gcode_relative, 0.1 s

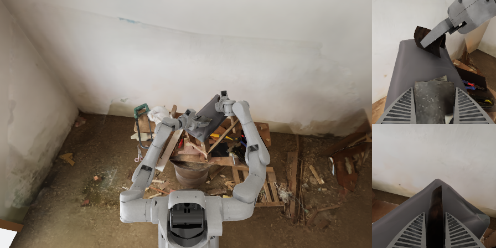R 759 -235 338, 66 1 -75, 9 -99 6, 31. L 639 -115 323, 48 -67 -57, -77 -64 10, 71. Camera -187 -7 1531, 55 1 -83, -1 -100 -1

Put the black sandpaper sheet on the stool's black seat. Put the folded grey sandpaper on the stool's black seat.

T1 G91 G1 X0.2 Y-1.9 Z1.1 A0.0 B-0.1 C-0.2 S30.4
T2 G91 G1 X0.0 Y0.0 Z0.0 A0.0 B0.0 C0.0 S68.2
